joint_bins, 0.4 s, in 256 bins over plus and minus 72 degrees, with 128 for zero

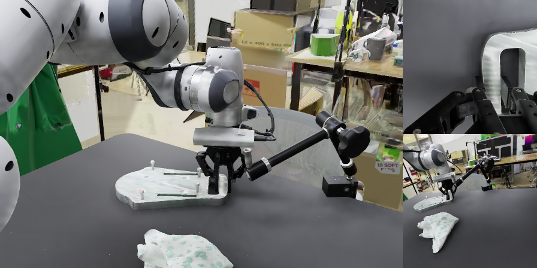R joints 20 63 -7 -67 8 128 -20, 722 188 20, -2 -3 -100, -52 86 -2, 22. Camera -78 -411 566, 71 60 -38, 64 -77 0

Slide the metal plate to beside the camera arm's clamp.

128 130 125 130 131 127 144 0
